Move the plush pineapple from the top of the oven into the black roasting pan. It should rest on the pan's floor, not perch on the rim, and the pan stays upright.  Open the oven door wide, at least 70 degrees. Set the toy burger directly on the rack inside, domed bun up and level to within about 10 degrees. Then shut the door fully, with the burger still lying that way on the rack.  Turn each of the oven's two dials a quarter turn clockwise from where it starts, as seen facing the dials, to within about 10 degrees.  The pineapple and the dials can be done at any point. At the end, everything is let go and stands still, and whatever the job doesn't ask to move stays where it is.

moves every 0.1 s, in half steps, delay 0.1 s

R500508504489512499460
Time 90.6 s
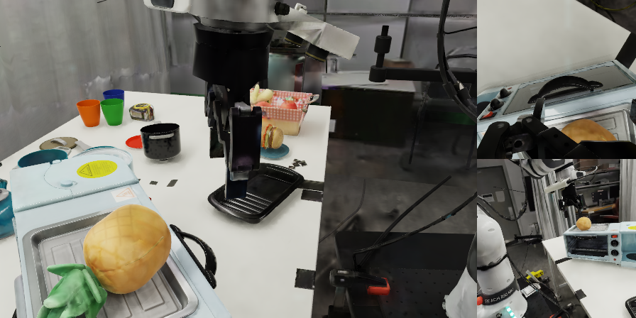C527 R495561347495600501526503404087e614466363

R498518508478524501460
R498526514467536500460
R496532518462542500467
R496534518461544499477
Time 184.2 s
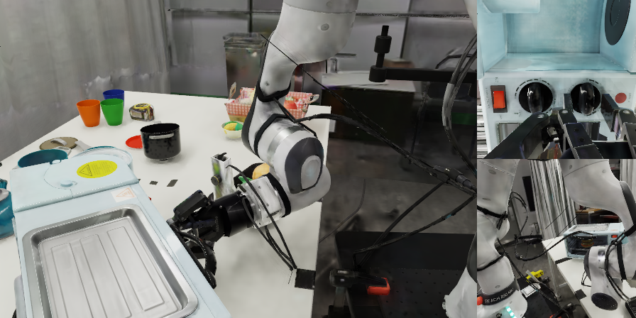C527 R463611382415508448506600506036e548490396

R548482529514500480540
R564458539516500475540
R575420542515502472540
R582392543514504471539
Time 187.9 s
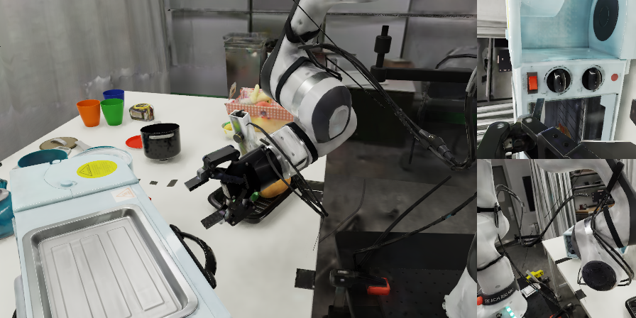C527 R476599390418529450524596517087e567473384

hold
hold
hold
hold
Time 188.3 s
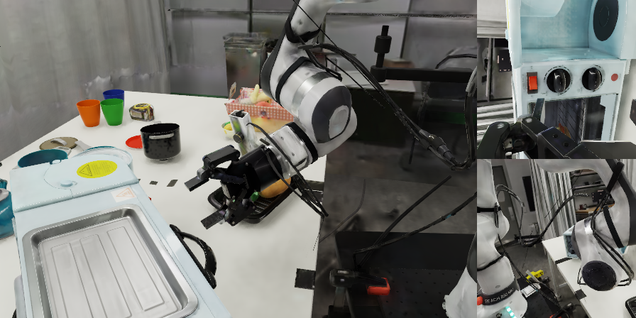C527 R476599390418529450524596517087e567473384

hold
hold
hold
hold
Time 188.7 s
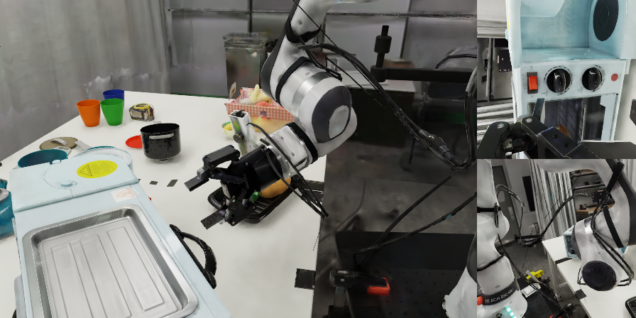C527 R476599390418529450524596517087e567473384

done
